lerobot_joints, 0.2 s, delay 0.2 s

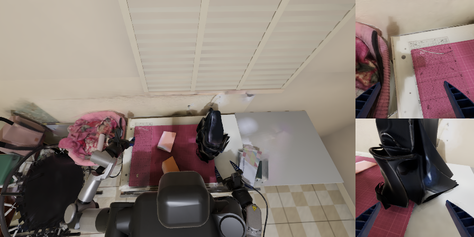R joints 57 -18 -24 -135 62 -36 1, 248 -317 119, 93 26 -26, 28 -96 3, 102. L joints -6 58 6 -123 -133 -64 -108, 466 323 125, 74 -14 -66, -17 -98 1, 102. Camera 40 -7 1115, 49 -3 -87, -4 -100 1
{"right_j1.pos": 56.7, "right_j2.pos": -18.4, "right_j3.pos": -24.1, "right_j4.pos": -135.1, "right_j5.pos": 61.7, "right_j6.pos": -35.7, "right_j7.pos": 1.4, "right_grip.pos": 100, "left_j1.pos": -5.9, "left_j2.pos": 58.2, "left_j3.pos": 5.8, "left_j4.pos": -123.2, "left_j5.pos": -132.7, "left_j6.pos": -63.5, "left_j7.pos": -108.0, "left_grip.pos": 100}

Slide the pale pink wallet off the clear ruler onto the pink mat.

{"right_j1.pos": 56.7, "right_j2.pos": -18.4, "right_j3.pos": -24.1, "right_j4.pos": -135.1, "right_j5.pos": 61.7, "right_j6.pos": -35.7, "right_j7.pos": 1.4, "right_grip.pos": 100, "left_j1.pos": -35.7, "left_j2.pos": 42.5, "left_j3.pos": -14.7, "left_j4.pos": -93.9, "left_j5.pos": -148.9, "left_j6.pos": -65.8, "left_j7.pos": -111.1, "left_grip.pos": 100}
